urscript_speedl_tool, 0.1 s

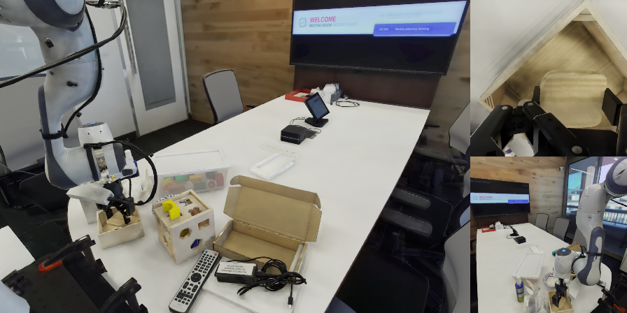R -409 584 696, 0 100 -1, -95 0 30, 66. Camera 636, -1 45 89, 100 2 0

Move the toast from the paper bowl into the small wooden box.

speedl(in_tool([-0.004, 0.001, 0.052, 0.00, 0.00, 0.00]), a=5)
rq_move(181)
